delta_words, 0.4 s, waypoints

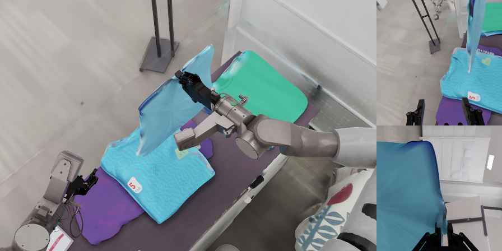R -22 776 528, -69 14 71, -11 -99 9, 10. L -262 844 309, 15 57 81, 90 26 -35, 62. Camera 1195, 0 89 45, 100 0 0

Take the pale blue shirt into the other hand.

R left 55 up 5 near 43 ccw 1 tipleft 1 close 10 L right 31 up 45 away 27 cw 11 tipleft 3 close 6
